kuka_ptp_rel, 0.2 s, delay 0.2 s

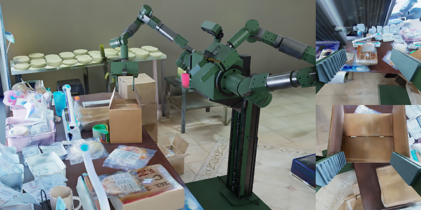R joints 41 58 -39 -97 140 48 -33, 453 -205 262, 14 49 -86, 96 -28 -1, 86. L joints -126 27 69 -136 -110 74 -53, 342 478 505, 79 0 -62, 2 -100 2, 86. Camera 946 1676 868, -32 -88 -34, -94 34 0

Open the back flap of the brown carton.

R: PTP_REL {A1 -0.80, A2 0.74, A3 -0.05, A4 1.53, A5 -0.22, A6 -0.26, A7 -0.62}
R: GRIP(85.9)
